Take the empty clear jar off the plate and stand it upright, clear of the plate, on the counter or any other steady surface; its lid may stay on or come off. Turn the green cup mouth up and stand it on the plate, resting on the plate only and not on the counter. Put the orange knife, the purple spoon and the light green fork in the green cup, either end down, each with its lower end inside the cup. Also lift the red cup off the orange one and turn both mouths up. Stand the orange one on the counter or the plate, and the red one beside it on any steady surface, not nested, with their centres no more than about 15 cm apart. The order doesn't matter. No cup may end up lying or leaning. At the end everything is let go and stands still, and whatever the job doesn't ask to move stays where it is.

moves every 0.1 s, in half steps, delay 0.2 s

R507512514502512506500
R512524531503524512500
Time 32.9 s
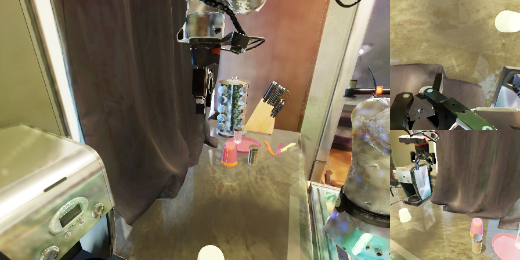C522 R507536372499600493478493403089e623458344

R525542555509542521500
R538554572513556525500
R555568589518570531500
R567576602526580535500
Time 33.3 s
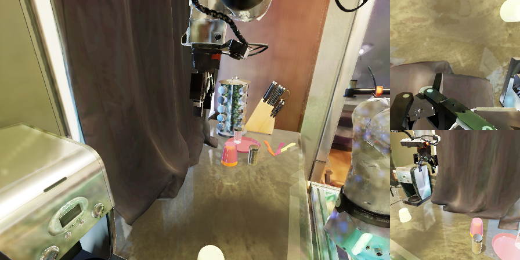C522 R506541378491600496463493407089e626459342

R574582612534588534500
R580582614540592532500
R576576608543588528500
R573570602541584524500
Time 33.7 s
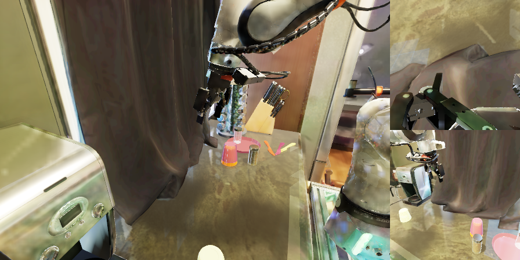C522 R513553395477596516429495430089e631461334

R563560591539574518500
R556550585535568514500
R548542577534560508500
R542538572530554506500
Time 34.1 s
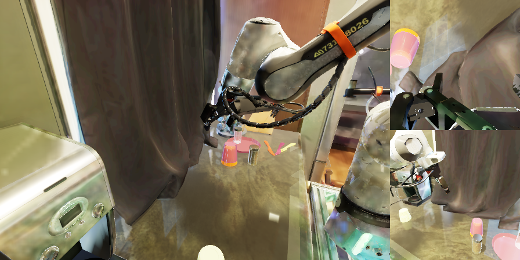C522 R522564409479588543408497462089e625463322

R536536568528548503500
R535536566528546503500
R531538564526544501500
R529536562526542499500
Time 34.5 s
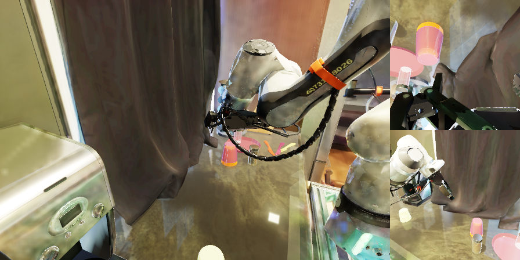C522 R528570418491581558401498487089e611465314

R525532563526542497500
R523528563526540497500
R521528565528540495500
R522530567528542494500
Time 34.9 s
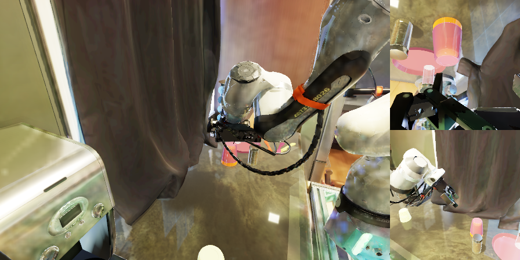C522 R533578426505575566400499508089e594469310

R522534569531544490500e374562497
R524536573531546488500
R520532569529542488500
R517528565527536487500
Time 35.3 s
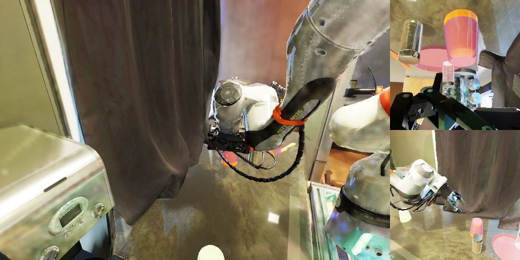C522 R537586433521568571404499530089e578476310

R507512548521524489500
R500500532514514493500
R495490518510508495500
R493488510508504496500
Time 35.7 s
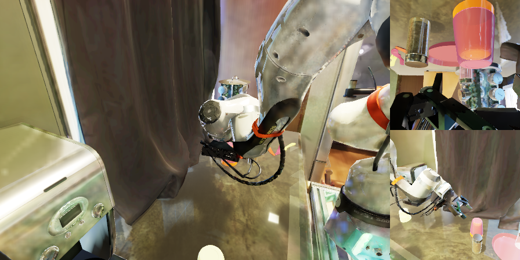C522 R540590440534561572410500543089e566482312

R492490508506504496500
R494492506506502496500
R494494506506502498500
R496496506
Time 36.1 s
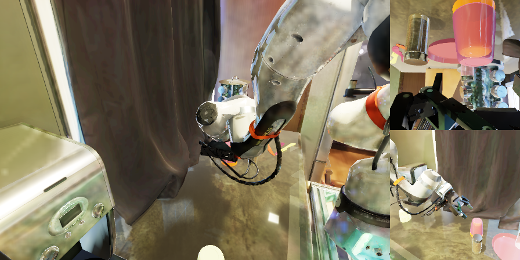C522 R540590441536559572410501544089e565483312

R500496506
R502498504
hold
hold
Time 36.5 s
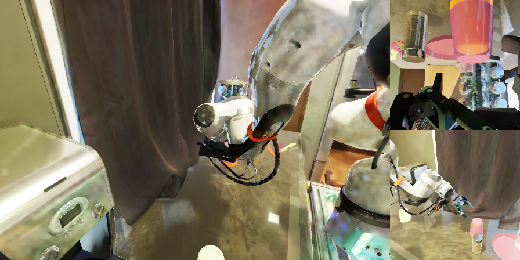C522 R539589441536557573410500544089e564485311

hold
hold
hold
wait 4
R500524504
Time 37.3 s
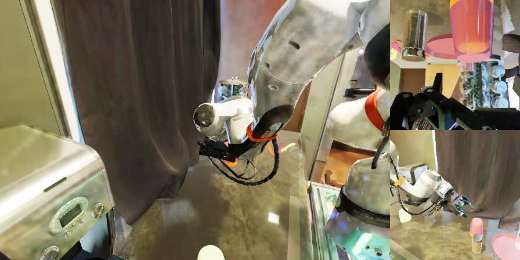C522 R539589442537557573411500545089e563485312

R501546510
R507568522
R510578537
R514572545
R513564549
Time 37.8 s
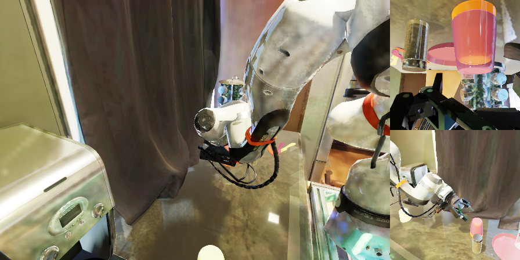C522 R541597442537559572411501545089e559488315

R508550542
R504540536506498500500
R499526528506496500500
R495518522
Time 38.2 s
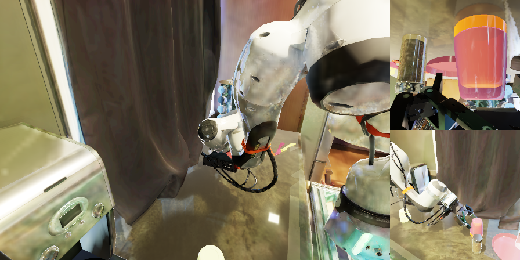C522 R544606448538559571411501546089e552493319

R493510516
R491504512
R491502510
R492502508
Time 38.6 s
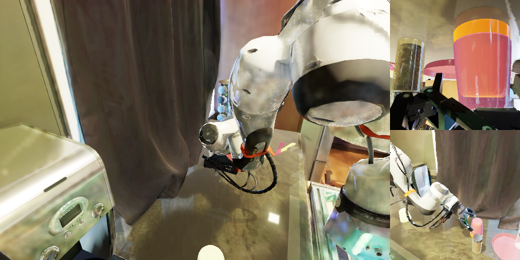C522 R544608449538558572411502545089e549497320

R492502508502498502460
R492502508502498502460
R494502508502498502460
R496502506502500500460
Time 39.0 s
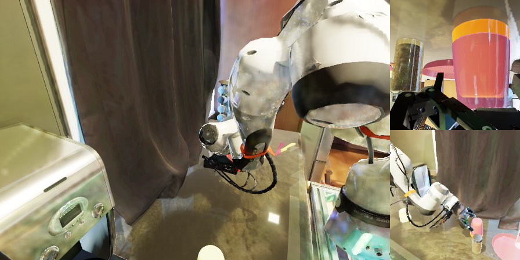C522 R544608450537558572411501545077e549497320

R500500502502500500460
R500500500500500500460
R500502498500500500460
R500502498500500500460
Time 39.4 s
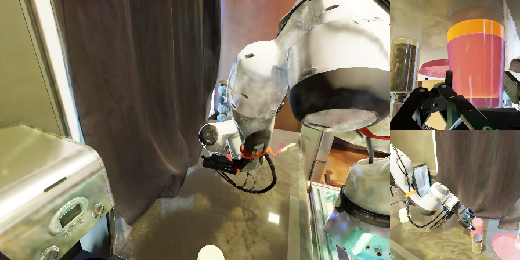C522 R543608450537557573410500544066e548498320

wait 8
R500476498
R500452498
R500428498
R502408496
R511400491
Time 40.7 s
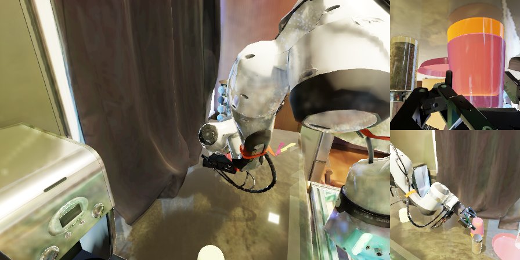C522 R542605451536557574410498544066e549497319

R517402487492500496490
R519410479486500497490
R519416475482500497490
R510442458468500504490e603388528
